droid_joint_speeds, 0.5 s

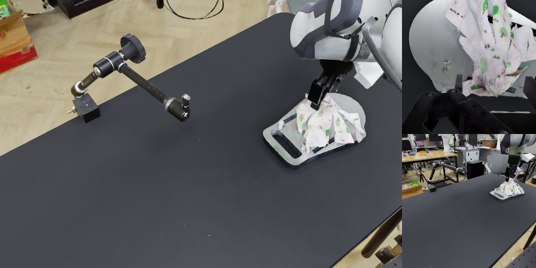R joints -24 29 -7 -113 7 141 -53, 526 -318 107, 0 0 -100, -29 96 0, 72. Camera 88 295 883, 51 -31 -80, -52 -86 0

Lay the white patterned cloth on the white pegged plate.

[0.02, -0.27, -0.03, 0.04, -0.06, -0.30, 0.04, 0.14]
